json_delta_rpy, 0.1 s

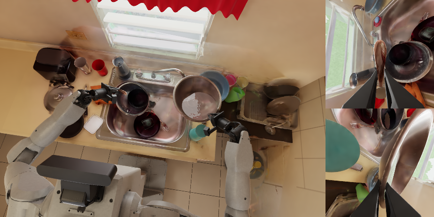R 467 -425 369, 52 50 -70, 55 43 72, 9. L 551 123 349, 52 -59 -62, -73 7 -68, 16. Camera 198 -197 1304, 28 4 -96, 14 -99 0

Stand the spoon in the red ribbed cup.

{"right": {"grip": 0.00}, "left": {"position": {"x": 4.3, "y": 16.8, "z": 7.4}, "rotation": {"roll": -2.1, "pitch": -1.1, "yaw": 2.1}, "grip": 0.00}}
